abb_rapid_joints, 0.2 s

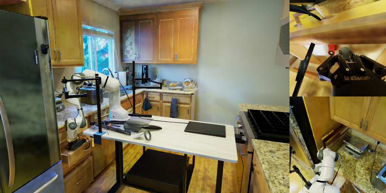R joints 31 67 19 -115 -100 132 147, 298 294 -270, 40 -31 -86, 22 95 -24, 33. Camera -934 1558 578, 36 -91 -20, -93 -37 0
MoveAbsJ [31.2,66.9,18.7,-114.8,-100.1,132.0,147.4], vmax, fine, tool0;
g_MoveTo 32.8;

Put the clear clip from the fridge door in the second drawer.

MoveAbsJ [31.5,66.9,18.2,-116.1,-101.4,132.2,146.4], vmax, fine, tool0;
g_MoveTo 0.0;
